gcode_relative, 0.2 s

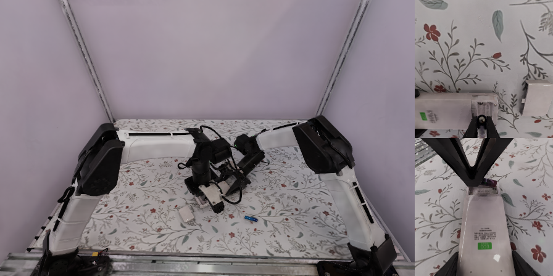R 285 -45 14, -45 70 -56, 85 53 -1, 54. L 222 29 48, -7 -4 -100, -54 84 0, 9. Camera -175 -5 653, 76 3 -65, 3 -100 -2

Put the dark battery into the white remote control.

T1 G91 G1 X0.0 Y0.0 Z0.0 A0.0 B0.0 C0.0 S30.4
T2 G91 G1 X0.3 Y0.0 Z-3.1 A0.0 B0.0 C0.0 S0.0
